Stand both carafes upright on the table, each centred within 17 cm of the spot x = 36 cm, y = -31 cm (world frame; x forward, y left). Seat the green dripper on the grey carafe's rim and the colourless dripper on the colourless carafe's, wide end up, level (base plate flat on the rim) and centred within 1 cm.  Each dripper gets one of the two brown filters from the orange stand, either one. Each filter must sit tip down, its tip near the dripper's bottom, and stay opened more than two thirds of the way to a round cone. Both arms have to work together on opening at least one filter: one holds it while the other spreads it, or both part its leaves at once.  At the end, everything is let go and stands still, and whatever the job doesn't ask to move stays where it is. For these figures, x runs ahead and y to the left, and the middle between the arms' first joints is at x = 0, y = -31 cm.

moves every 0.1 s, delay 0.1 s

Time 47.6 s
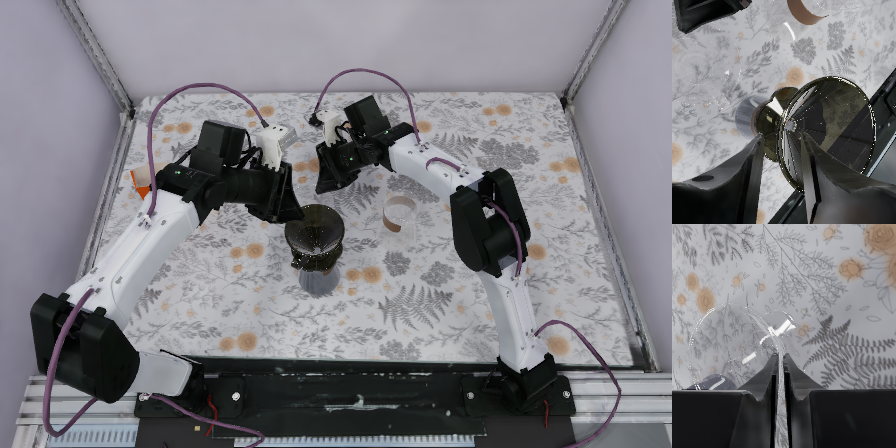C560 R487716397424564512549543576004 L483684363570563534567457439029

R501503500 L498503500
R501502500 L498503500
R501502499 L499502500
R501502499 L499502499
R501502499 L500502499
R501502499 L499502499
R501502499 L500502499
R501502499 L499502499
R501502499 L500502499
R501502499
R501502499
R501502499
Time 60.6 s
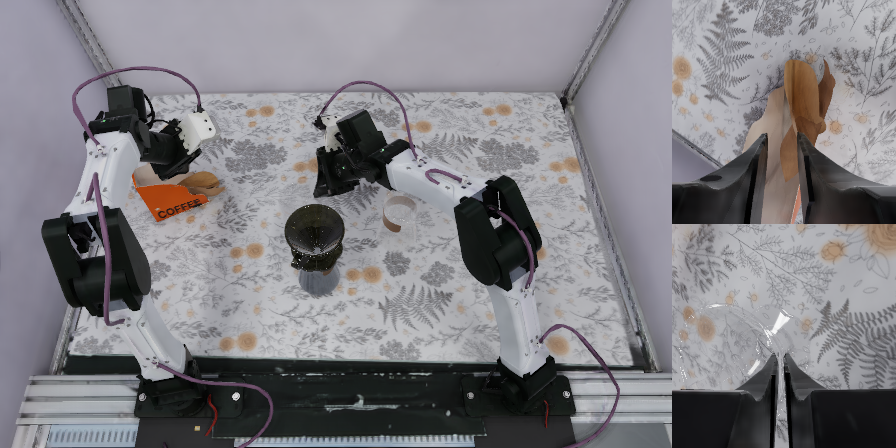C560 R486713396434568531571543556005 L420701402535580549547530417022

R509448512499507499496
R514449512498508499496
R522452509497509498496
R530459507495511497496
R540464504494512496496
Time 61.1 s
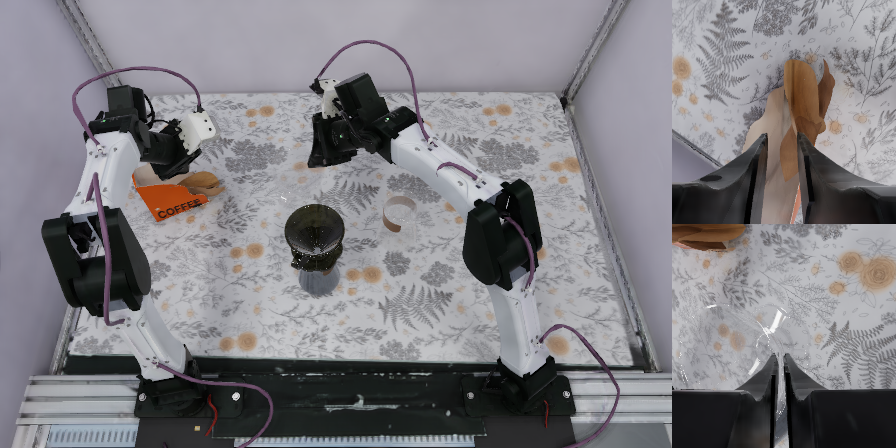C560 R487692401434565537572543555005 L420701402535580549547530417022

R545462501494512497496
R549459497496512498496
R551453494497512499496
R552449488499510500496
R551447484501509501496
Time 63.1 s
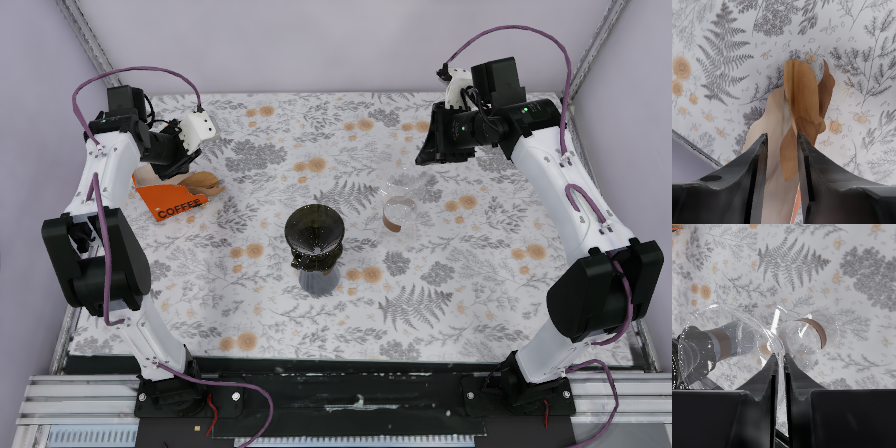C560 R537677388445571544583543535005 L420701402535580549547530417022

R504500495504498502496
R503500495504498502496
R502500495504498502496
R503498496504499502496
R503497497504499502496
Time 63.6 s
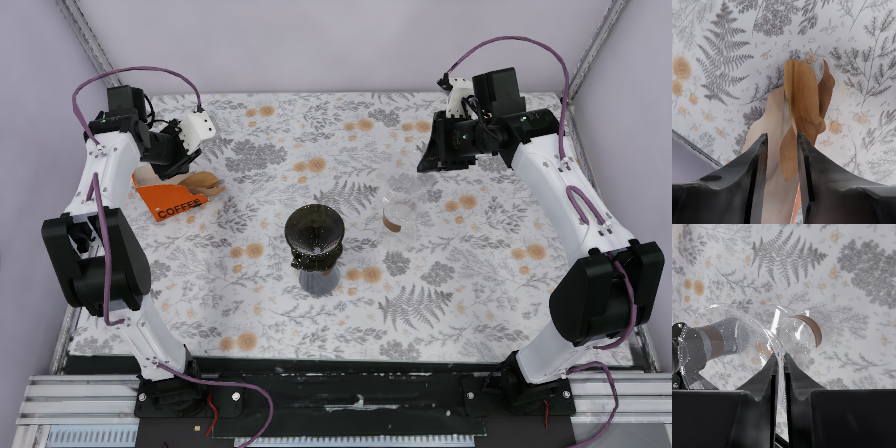C560 R538681387445571544583543536005 L420701402535580549547530417022

R503497496504499502496
R503495496503499502496
R503494496503499501496
R502492496503499501496
R502492496503499501496
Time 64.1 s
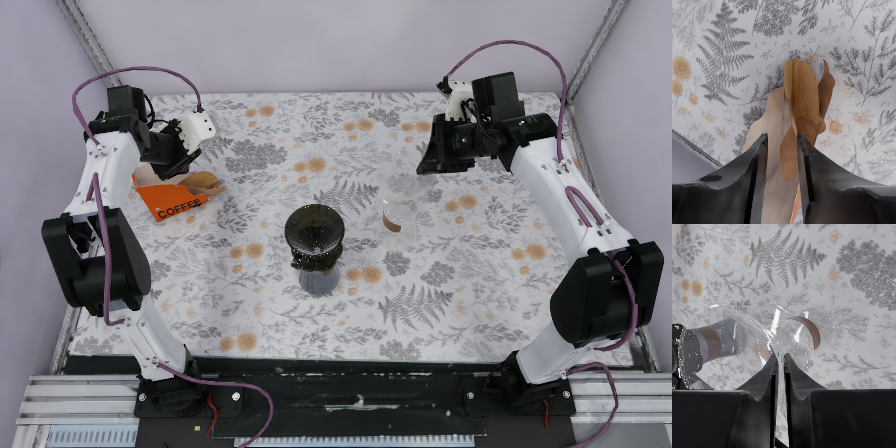C560 R538682387444570544583543536005 L420701402535580549547530417022

R503492496503499501496
R503492496503499501496
R502493496503499501496
R502495497
R500499498
hold
R500503500
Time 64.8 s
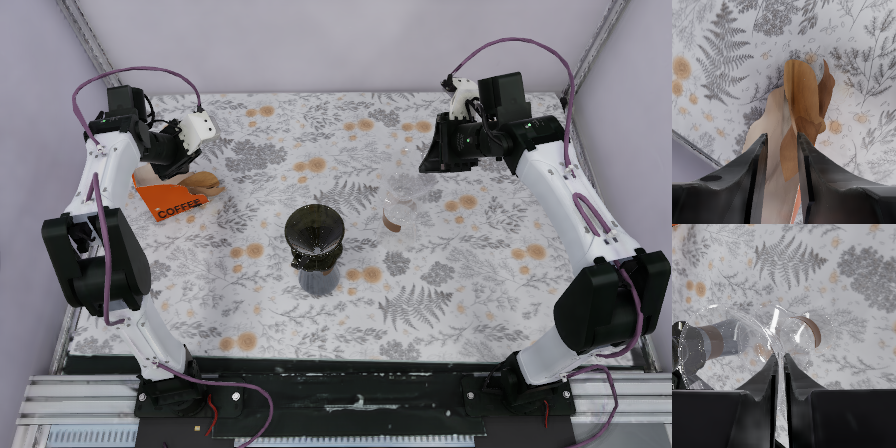C560 R539680386443568546582543538005 L420701402535580549547530417022

R500502500
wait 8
R500508500 L502512503
R501514501 L504522506
R501514500 L503523507
R500512501 L504529507
R500508502 L506528507
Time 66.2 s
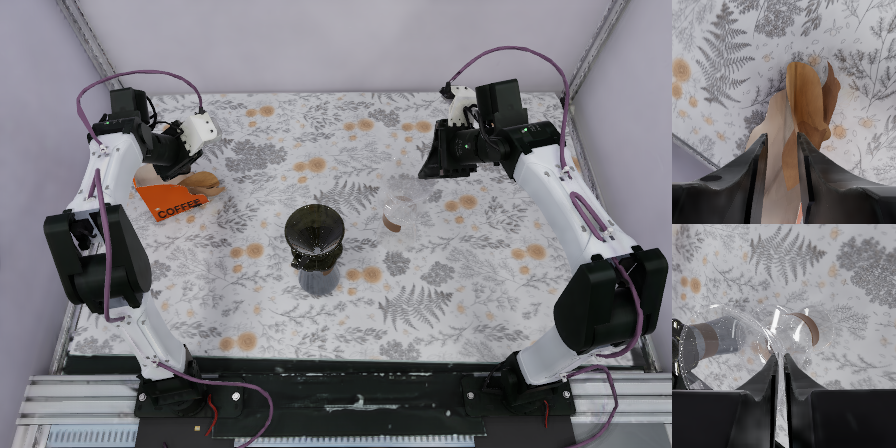C560 R539684385443569545582543537005 L420705403535580549547530417022

R499506503 L506524507
R500506502 L506523506
R500502502 L505520506
R500502501 L504518505
R500502501 L503516503
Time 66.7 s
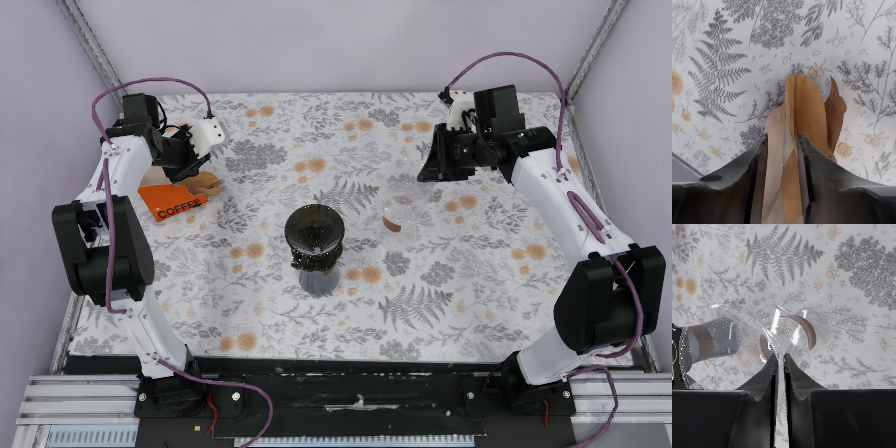C560 R539687386443569545582543537005 L422711406536579549546530417022

R500501500 L503516502
R500501500 L503517501
R500502500 L503517501
R500502500 L503517500
R501503499 L502515499
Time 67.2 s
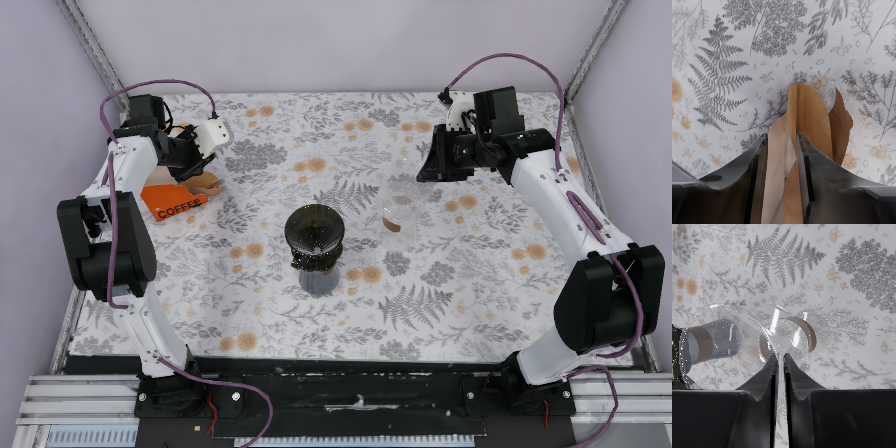C560 R539687386442568545581544538005 L423713409536579549546531417022

R501503499 L501513498
R502503499 L500511497
R502503498 L500511497
R502503498 L500511496
R502503499 L500511496
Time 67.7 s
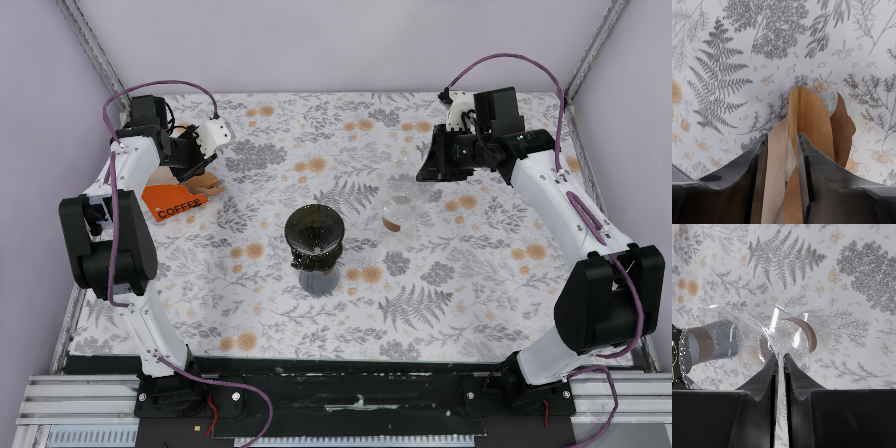C560 R538687386442567545581544539005 L423714409536579550546531417022

R502503499 L500510496
R502503499 L500506498
R502503499
R502503499499501499526 L500499501500500500478
R502503499499501499526 L500499500500500500478
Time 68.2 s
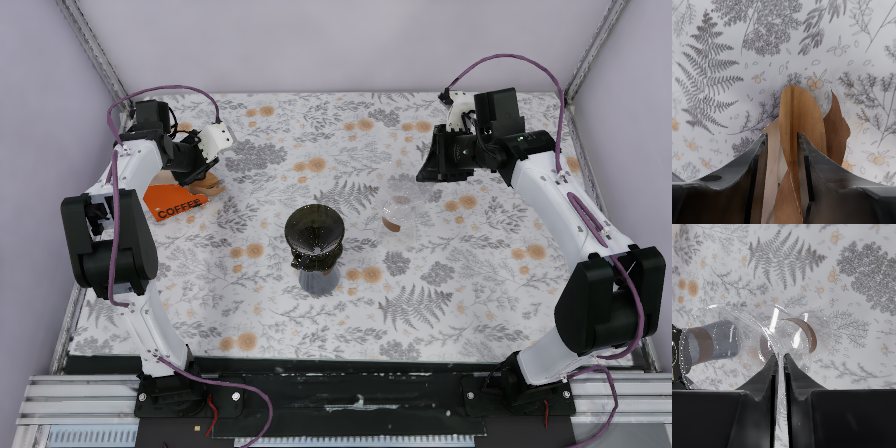C560 R539687386442567546581543539007 L423717408535580549547530417014

R501502499499500499522 L500499500500500500487
hold
R499497500
R499497500
R499497500
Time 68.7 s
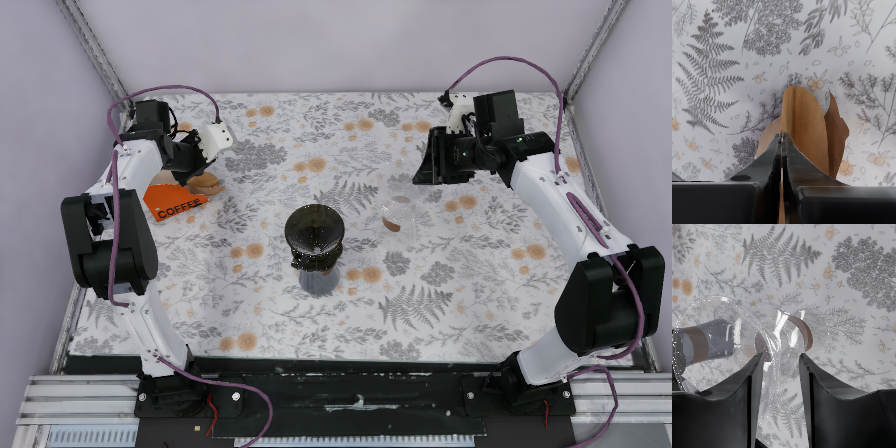C560 R539689386444569546582543538030 L424717408535580549547530417000

R499497500
R498497501
R498496501
R498496502
R499497501
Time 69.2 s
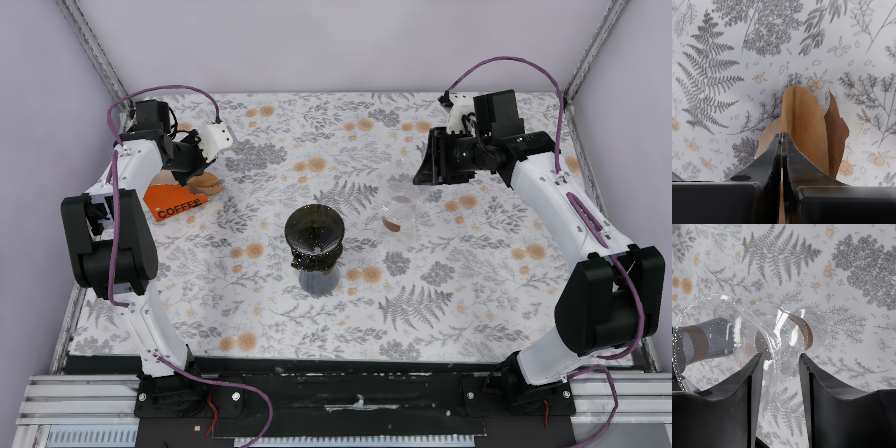C560 R539688386444569546582543538030 L424717408535580549547530417000

hold
hold
hold
R503494496 L497488500501499495500
R507487493 L493476499501498490500
R510480490 L490463499502496484500
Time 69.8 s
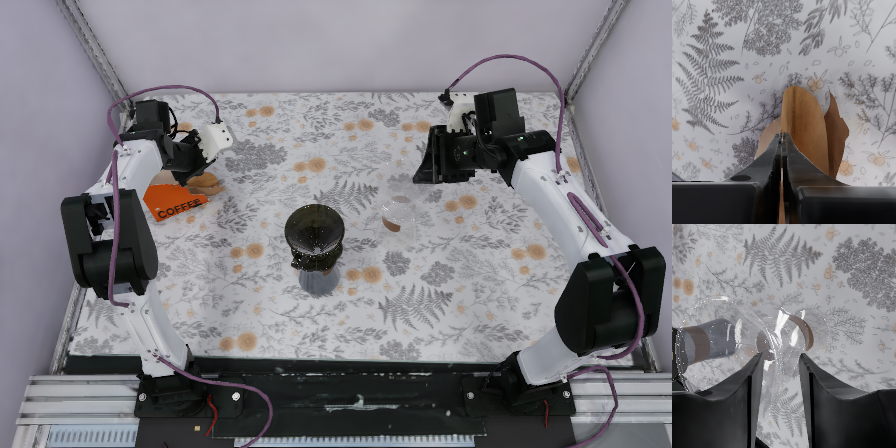C560 R540687386443569545582543538030 L424716408536580548548529417000

R513474489 L487451500504495479500
R512466487 L484442498505494475500
R510461487 L485436495505494472500
R507457489 L487431493505495469500
R504456489 L488429492506495468500
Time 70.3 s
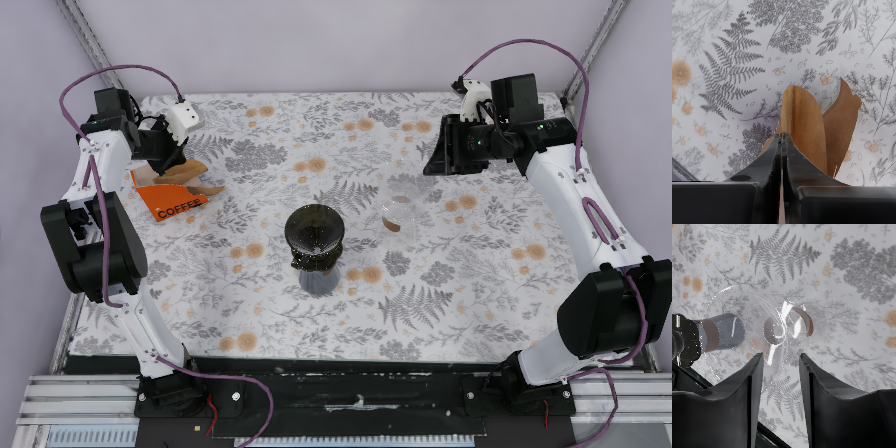C560 R543677384443568547582542538030 L416703409546570554560520423000

R501460488501494496494 L489431490506496467500
R499467488503489492494 L490435488505496466500
R497484488503485488489 L503437486505497468500
R497498488503484486493 L515440485504497469500
R497508489501486487495 L521452486503499476500
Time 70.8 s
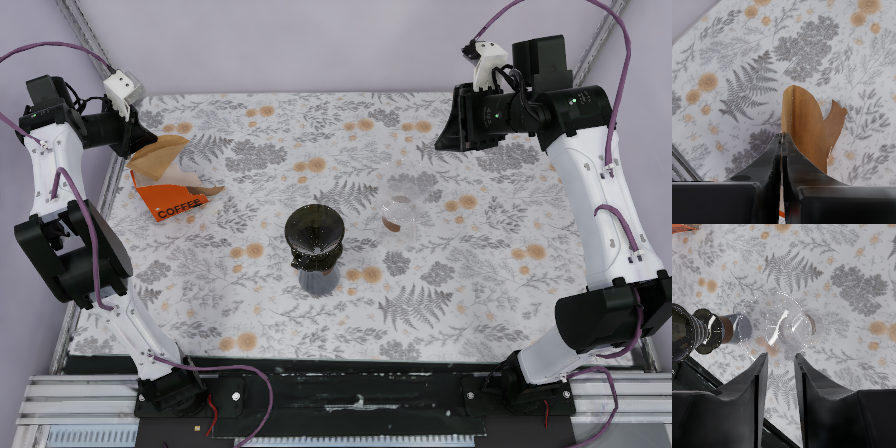C560 R544658383442565549580534549020 L408684407560549564572503431000

R499509492502488488493 L532455486505501483500
R500507496503489488493 L540461487506502489500
R500505497504489488495 L548468486505503492500
R499505499503491489500 L542472490505503494500
R500505499504491490500 L539473492505502496500
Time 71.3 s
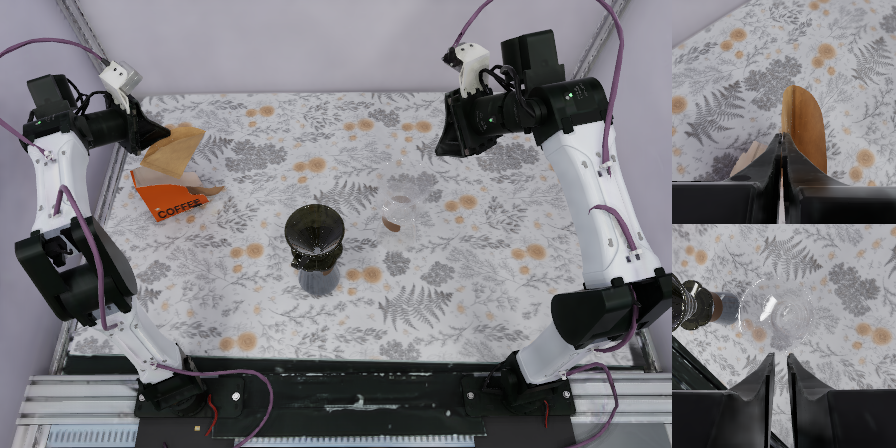C560 R542657379442569544574522564011 L421674403566538565572491432000

R500505499504491489500 L536475492505500497500
R500504498505490489500 L539478491504499497500
R499504499504492490500 L532480492504499498500
R500505500503494491494 L532477494505499499500
R501506500502494492494 L531478494504498499500
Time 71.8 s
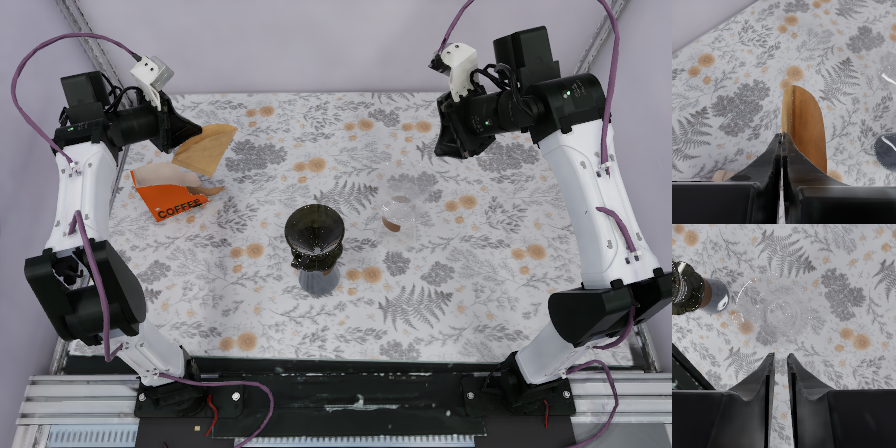C560 R541655378443571543567510573010 L437668400570534563569488429000

R500505501502494492500 L536480493503498499500
R500506501501495493500 L531482493503498499500
R500506501501497494500 L531480493504498498500
R501507501500498495500 L530480494504497498500
R501507502500498495500 L535480493504497498500
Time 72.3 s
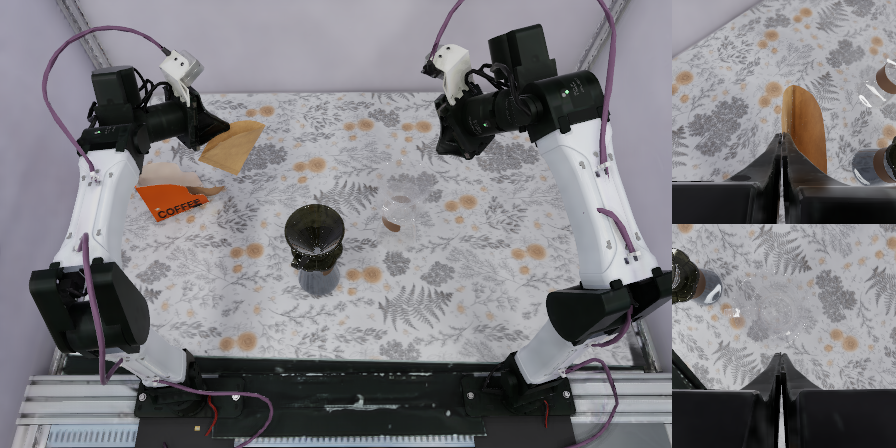C560 R541654377444572542563503578001 L451664398571533562568487428000

R501507502499499496500 L530481494504497499500
R500506502499499497500 L530480494505497498500
R500507502499500497500 L529479495505496498500
R500507503498500497500 L534479494504496498500
R500507502 L529480495505497498500
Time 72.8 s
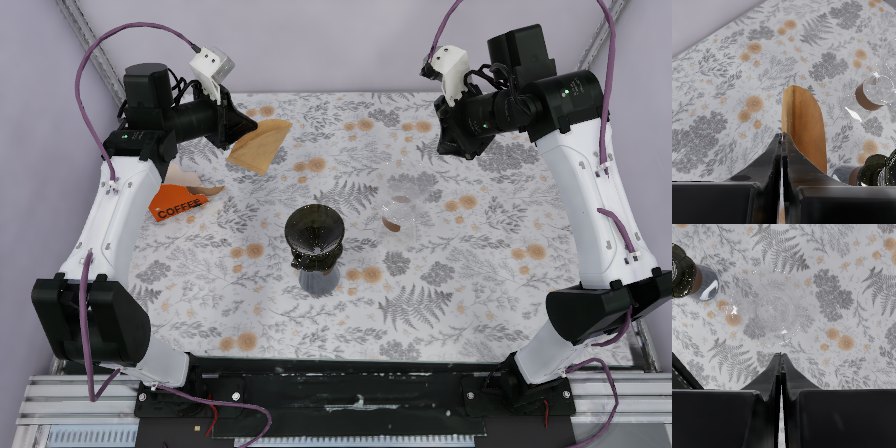C560 R541655377445573542561501579001 L465660395572532562568486428000

R500505502 L528478495505497498500
R501502500 L528475496506496497500
L533471495506496497500
L529470496507497497500
L528466497508496496500
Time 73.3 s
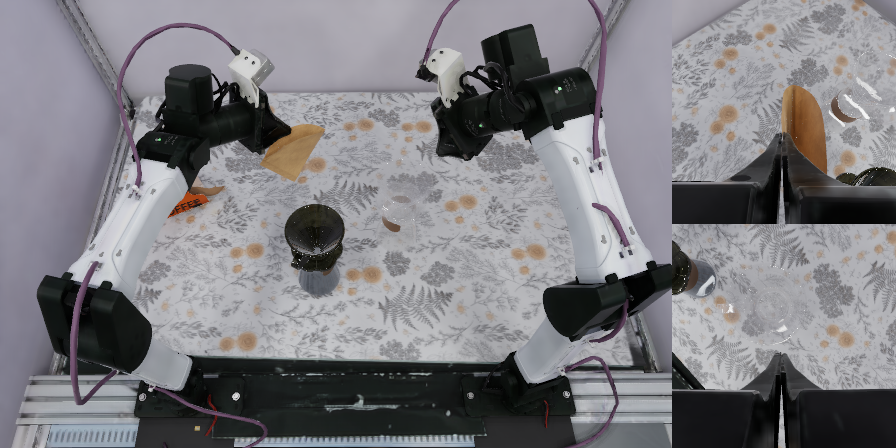C560 R541656377447575540561501579001 L481660392573534559567483427000

L528464500508496496500
L534464499508496496500
L530467500508497496500
L530473501506496496500
L530478504505495496500
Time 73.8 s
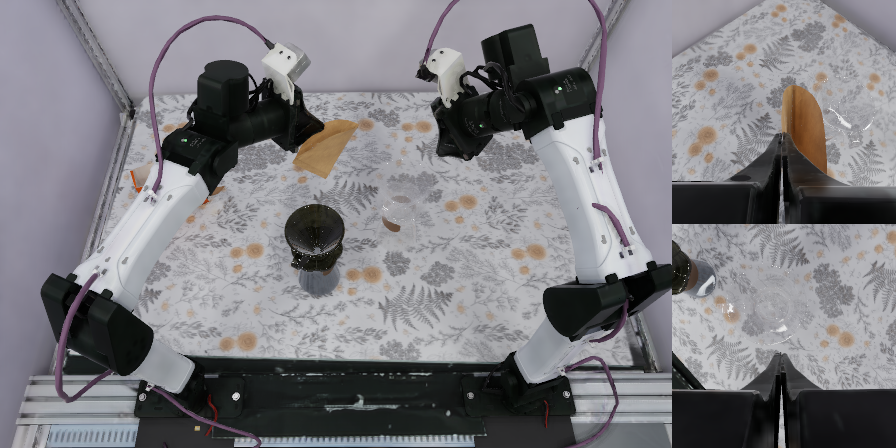C560 R541656377447575540561501579001 L495652388574530560566485426000

L536475503505495496500
L531475502505497496500
L531473502505496495500
L530474503505496495500
L535474502504496495500
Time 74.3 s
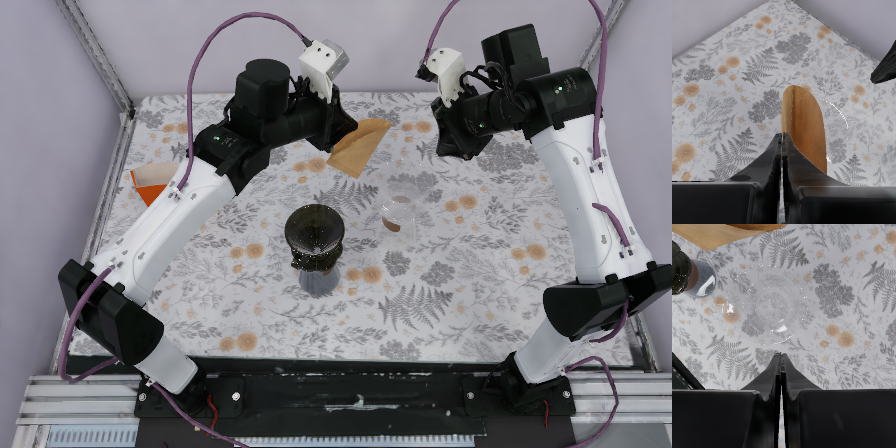C560 R541656377447575540561501579001 L509648386575529560565484426000

L530478500504497496500
L531481500503497496500
L531485500503496496500
L536485500503496496500
L529503500503496496500
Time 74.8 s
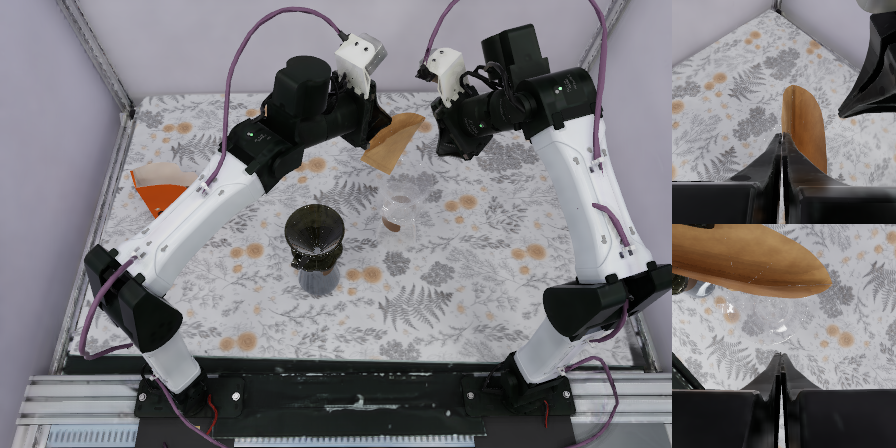C560 R541656377447575540561501579001 L523645384575526560565484426000

L519517502503496496500
L505514506503496496500
L499517508504496496500
L498509507507497493500
L498510507508497493500
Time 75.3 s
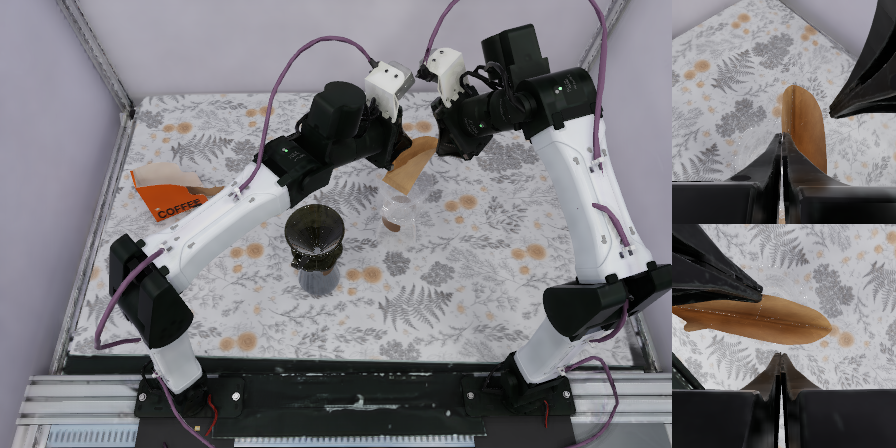C560 R541656377447575540561501579001 L531657382575531559565483426000

L496507505507497493500
L497490506509497492500
L497479505509498491500
L496476504508498492500
L496476503507498493500
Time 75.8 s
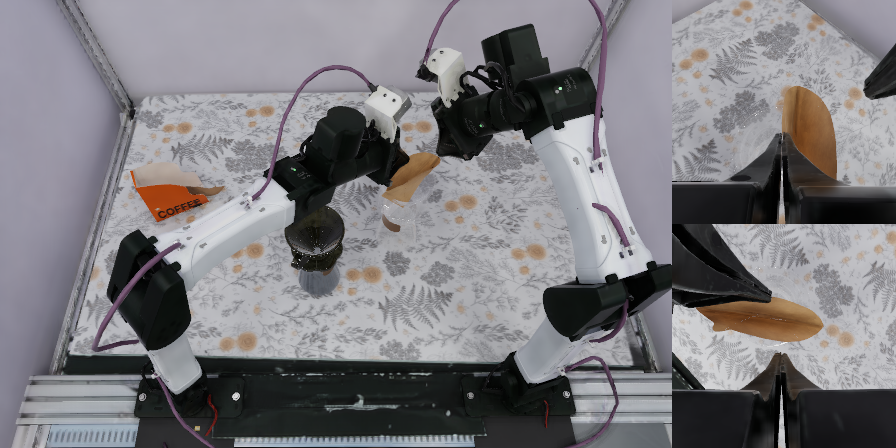C560 R541656377447575540561501579001 L531668383574530560566483427000

R493500506 L496476503507498493500
R487499510 L495476502507498494500
R486500512 L495477503506498494500
R486507514 L495477502506498494500
R489513515496503499500 L496479502505499495500
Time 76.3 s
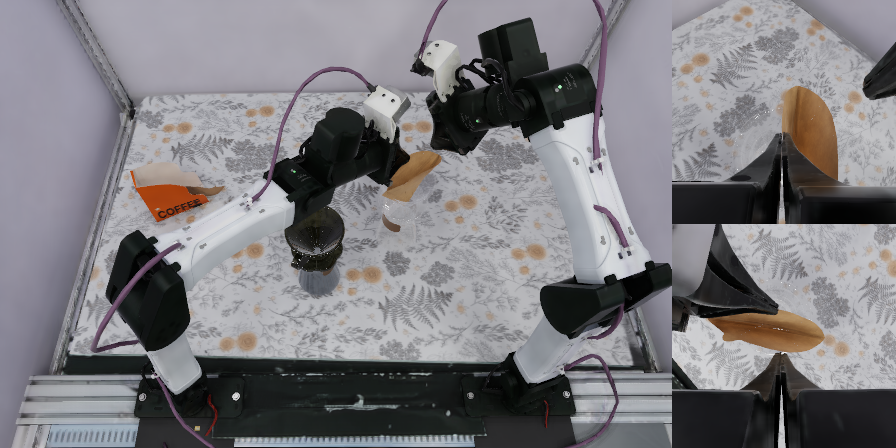C560 R538653378445572542559498581001 L531667383574528561566483427000

R491513515496504499500 L496485502504499496500
R492511513497504499500 L498493503
R493509513497504499500 L498501503
R493508513498504499500 L499506503
R492508514498503499500 L498506502
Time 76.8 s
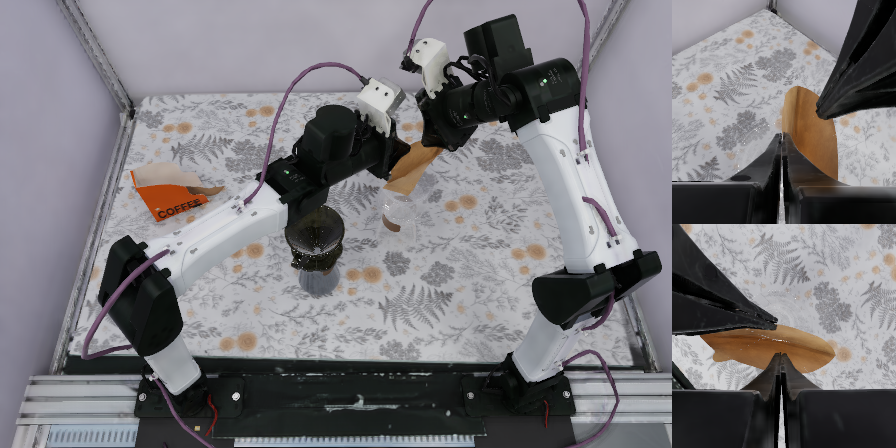C560 R534654381445573541559499581001 L530661383575521562565483426000

R493511512497503499500 L499506502
R494510512497503499500 L500505501
R497511510496504499500 L500504501
R498510509497504499500 L501504500
R499511507496503498500 L501504500
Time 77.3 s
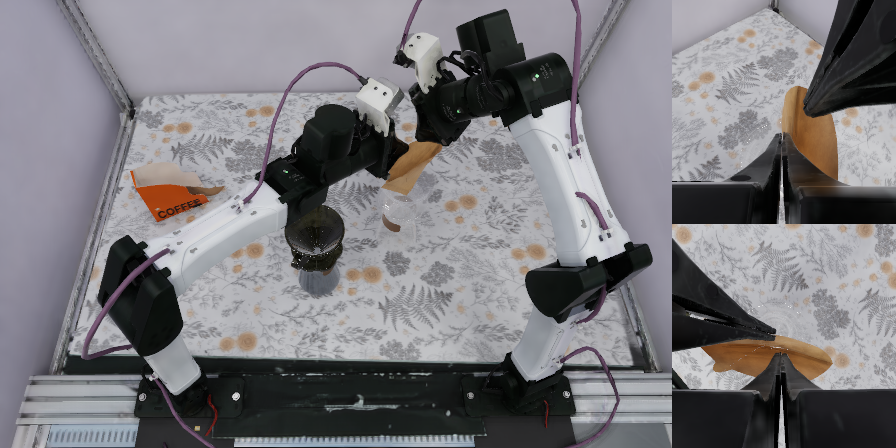C560 R532653383445572542559499581001 L530661384575521563566483427000

R499511506496503498500 L501504500
R499511506496503498500 L501504500
R499512505496503498500 L501504500
R500511504497503499500 L501504500
R500508503498502499500 L501504500
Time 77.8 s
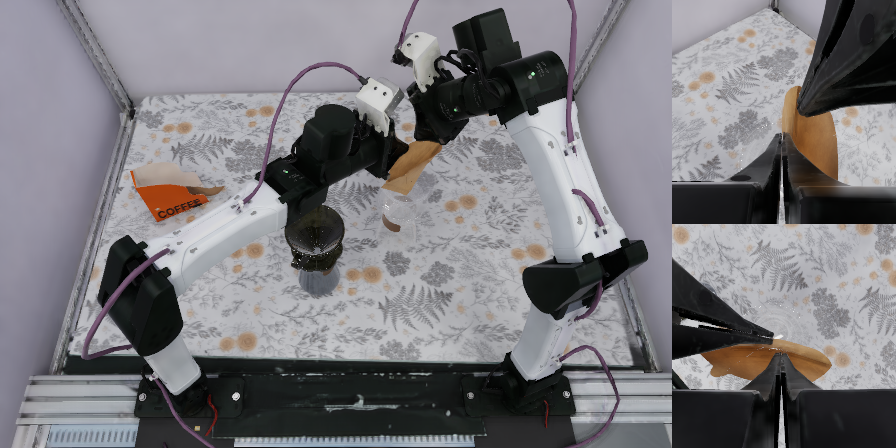C560 R532654384446573541560499580001 L530661384575521563566483427000

R501504501 L501503500
R500502501 L501503500
R500502501 L501502500
R499502501
hold
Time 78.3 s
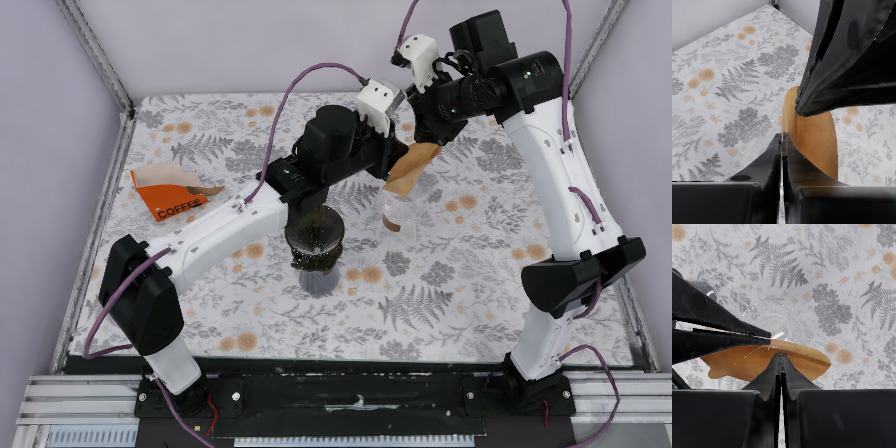C560 R532656384447575541562500579000 L530662384575522562566483427000

R499498501
R499497501
R499497501
R499498501
hold
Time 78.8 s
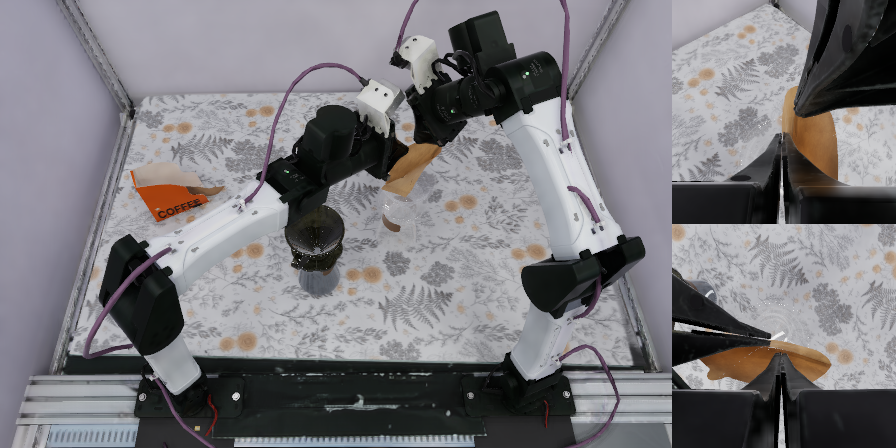C560 R532656384447575541562500579000 L530662384575522562566483427000

hold
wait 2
R504500495
R507502491499500499500
R509502489
R510497488
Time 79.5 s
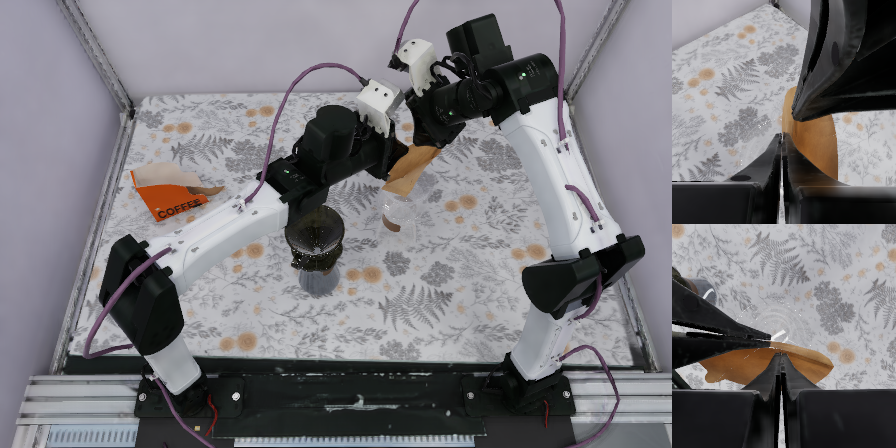C560 R532659384448576539562501579000 L530662384575522562566483427000

R509498490500500498500
R506502492500500497500
R505508495498499496500
R506514497497500494500
R505516497497499494500
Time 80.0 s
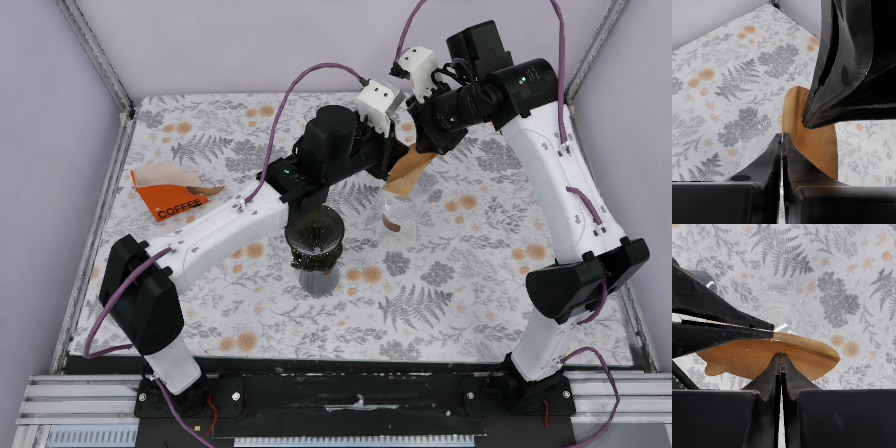C560 R533661382450578538562502578000 L530662384575522562566483427000

R504519497496499493500
R503516497496499494500
R503510499498499495500
R503508499499499497500 L499500501499499499500
R503508498499499497500 L498500503497498499500
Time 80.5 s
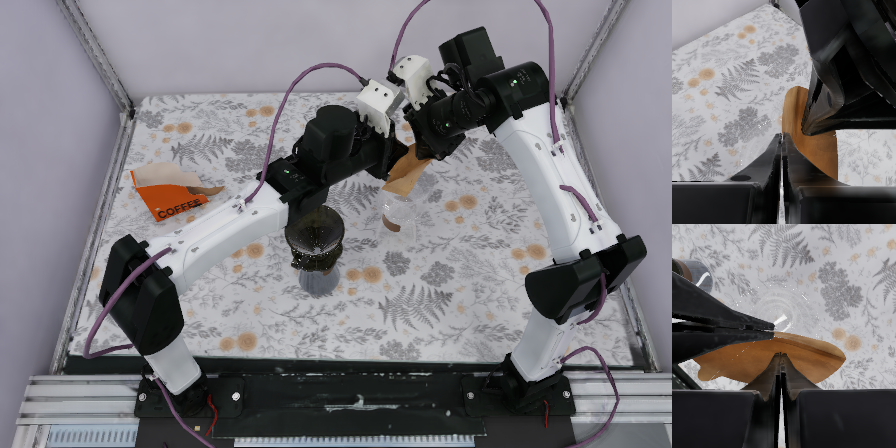C560 R534664381453581536562501578000 L530662384575522562566483427000

R503510497 L496501504496497498500
R503507497500499499500 L494503506494496497500
R502503497 L495502506495496497500
R502498497 L495502506496496498500
R502492497504499500500 L495502505497497499500
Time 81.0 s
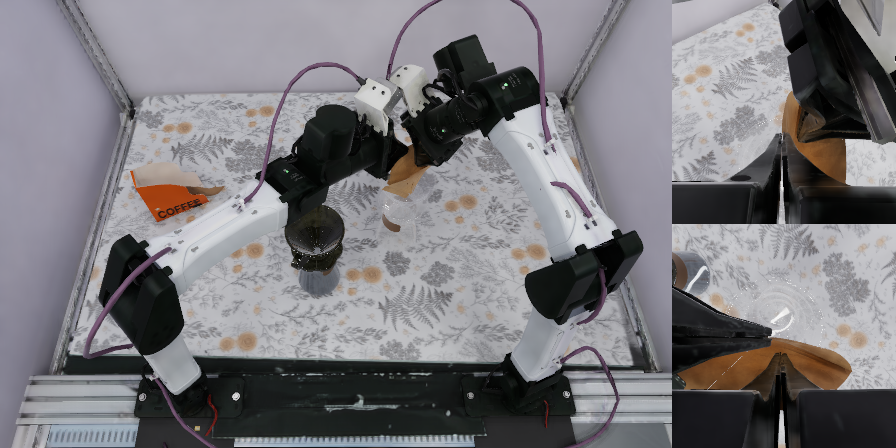C560 R534669381455583533563503578000 L529662384574523563567479429000

R503492497503499500500 L496502504
R503492496503499500500 L496502504
R503492495 L496502504
R503493496 L496502504
R503496497 L497501503
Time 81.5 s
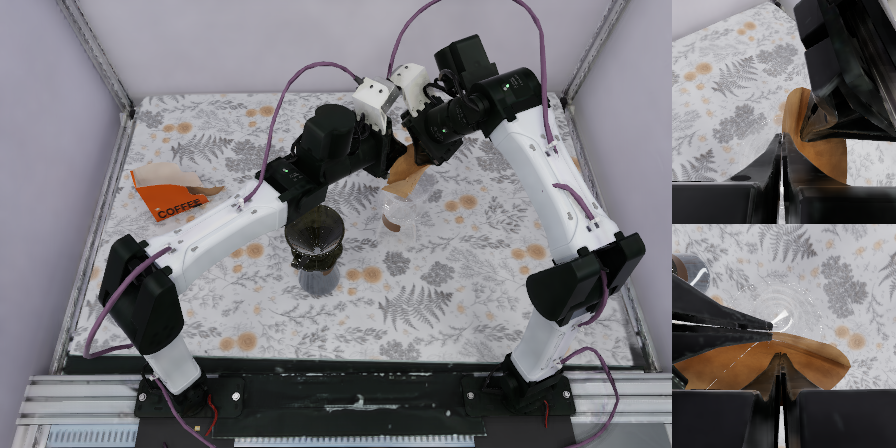C560 R534668381454582535563502578000 L529663384574523564568477430000

R501499499 L499501502
hold
hold
hold
hold
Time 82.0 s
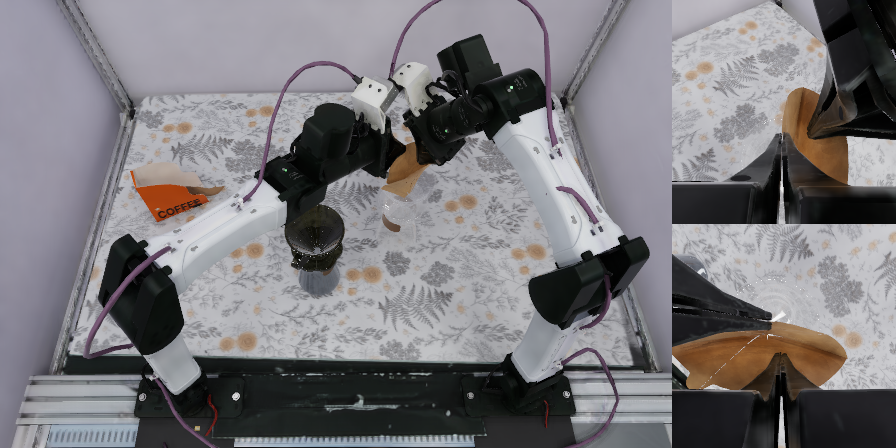C560 R535667381455582536563500578000 L528663385573523564568477430000

hold
R499500498
R499500498
R499500498
R499500498
R499500498
R499500498
R499500498
R499500498
R499500498
R499500498
R499500498
R499500497501498502500
R499499496502497504500
R499500496503497505500
